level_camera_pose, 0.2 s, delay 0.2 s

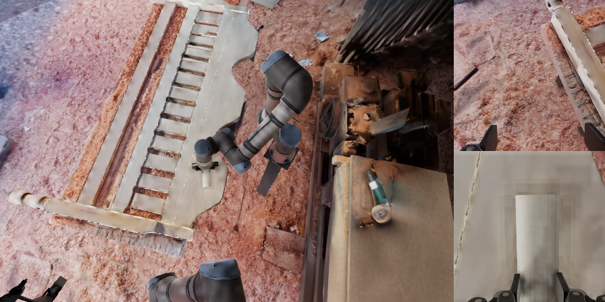R -115 1255 476, -3 100 4, 100 3 8, 39. L -576 918 -84, -38 88 27, 54 -2 84, 87. Camera 1407, 0 90 43, 100 0 0
R471814369497600504600503508039 L356730229462588527554498584087

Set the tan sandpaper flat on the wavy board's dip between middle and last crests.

R462812380497600504600502506000
